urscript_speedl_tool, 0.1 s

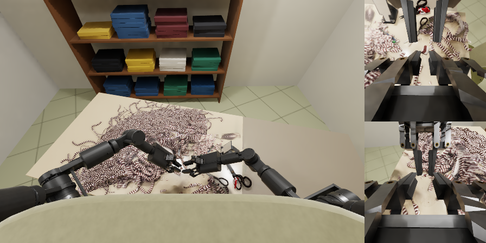R 4 817 351, -79 60 10, 12 1 99, 32. L -36 831 356, 60 80 -8, -13 0 -99, 16. Base. Camera 983, -1 77 64, 100 2 0

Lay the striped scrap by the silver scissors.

speedl(in_tool([0.007, 0.004, 0.020, 0.00, 0.00, 0.00]), a=5) # right
rq_move(151) # right
speedl(in_tool([0.000, 0.000, 0.000, 0.00, 0.00, 0.00]), a=5) # left
rq_move(217) # left
set_base([0.000, 0.000, 0.00])
